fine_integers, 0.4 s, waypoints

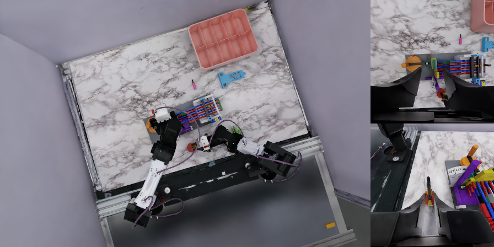R 174 22 75, -4 96 -26, 100 5 0, 21. L 337 105 186, 74 -5 -67, 4 -99 11, 57. Camera 228 49 1462, 5 -1 -100, -29 -96 0
17447,2206,7502,-13609,-14250,-10441,2115,33718,10465,18615,27872,1258,12433,5695

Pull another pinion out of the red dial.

17569,2270,7610,-13640,-14194,-10553,0,33718,10440,18616,27874,1257,12432,5704
